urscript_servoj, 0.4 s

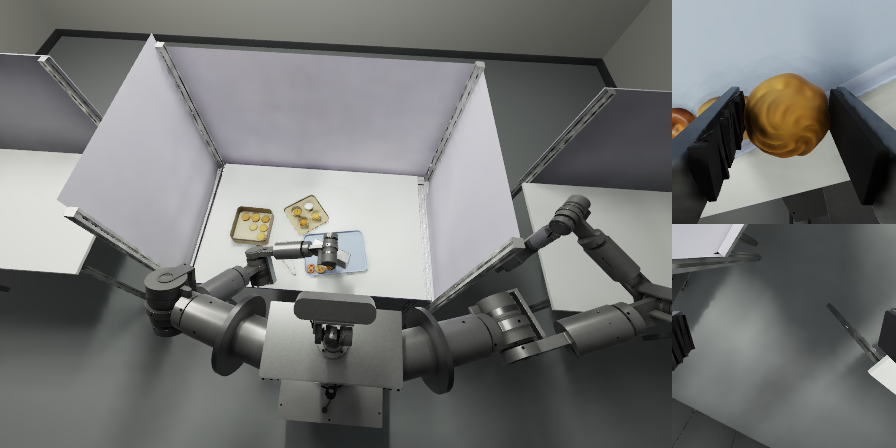R joints 80 25 -57 -111 115 105 9, 291 -608 371, 1 0 -100, 64 -77 1, 96. L joints 39 97 -19 -75 -46 107 -68, 344 43 61, 0 0 -100, -36 -93 0, 40. Camera -146 -4 1428, 46 2 -89, 7 -100 1
servoj([1.3974, 0.4314, -0.9990, -1.9346, 2.0117, 1.8363, 0.1572]) # right
rq_move(0) # right
servoj([0.6792, 1.6995, -0.3361, -1.3139, -0.8000, 1.8688, -1.1932]) # left
rq_move(148) # left

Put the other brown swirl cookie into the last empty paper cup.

servoj([0.6682, 1.6924, -0.3450, -1.3112, -0.8074, 1.8696, -1.1807]) # left
rq_move(154) # left
